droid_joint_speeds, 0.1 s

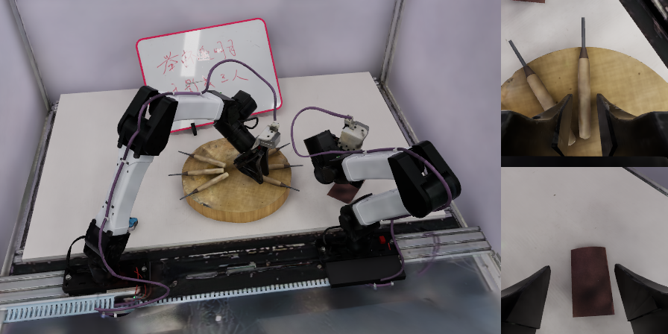R joints 25 53 13 -6 57 45, 233 -337 74, 70 -60 -39, -67 -74 -6, 84. L joints -47 126 97 -46 49 70, 235 -104 67, -44 -63 -63, -83 56 1, 28. Camera -739 62 1041, 72 -10 -69, -13 -99 0

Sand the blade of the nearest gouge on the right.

[-0.04, 0.14, -0.10, 0.13, -0.10, -0.12, 0.00, 0.00, 0.00, 0.00, 0.00, 0.00, 0.00, 0.67]
